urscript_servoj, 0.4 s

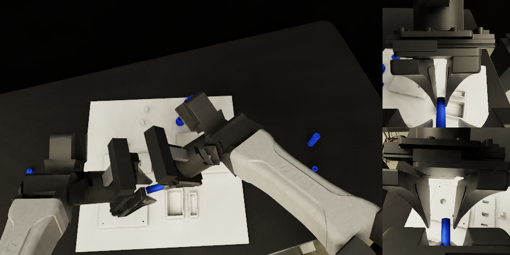R joints 21 107 84 -43 -45 -58, 349 -13 105, 0 76 -65, 100 -1 -1, 12. L joints -16 106 79 -43 55 65, 343 30 107, -4 -85 -53, -100 3 3, 39. Camera 146 -5 777, 42 -12 -90, -29 -96 0
servoj([0.3725, 1.8708, 1.4593, -0.7560, -0.7921, -1.0153]) # right
rq_move(215) # right
servoj([-0.2745, 1.8534, 1.3857, -0.7562, 0.9686, 1.1279]) # left
rq_move(122) # left

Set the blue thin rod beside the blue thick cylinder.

rq_move(255) # right
servoj([-0.2728, 1.8480, 1.3711, -0.6938, 0.9622, 1.0863]) # left
rq_move(123) # left
